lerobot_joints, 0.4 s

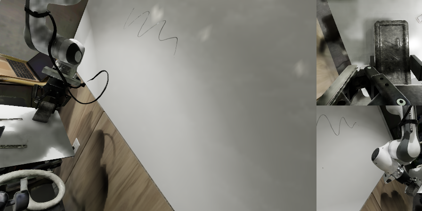R joints 14 18 15 -137 -25 130 -20, 364 144 75, -20 -40 -89, -92 39 3, 56. Camera 151 -461 509, 84 49 -25, 54 -65 54
{"j1.pos": 13.6, "j2.pos": 17.9, "j3.pos": 14.5, "j4.pos": -137.3, "j5.pos": -24.8, "j6.pos": 129.6, "j7.pos": -19.5, "grip.pos": 63}

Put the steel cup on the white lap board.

{"j1.pos": 13.2, "j2.pos": 15.8, "j3.pos": 14.7, "j4.pos": -137.6, "j5.pos": -23.1, "j6.pos": 128.1, "j7.pos": -19.8, "grip.pos": 86}
